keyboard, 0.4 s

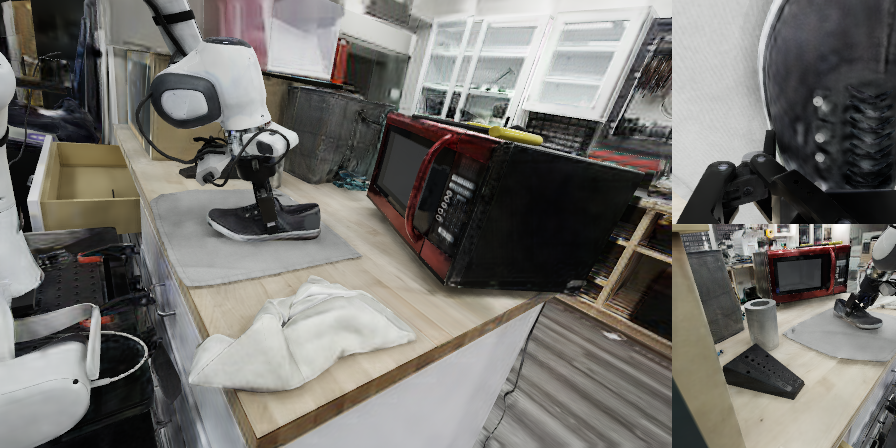R -94 277 647, 25 94 22, -32 -13 94, 76. Camera 310, 7 37 93, 98 -18 0

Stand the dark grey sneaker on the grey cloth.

> x41
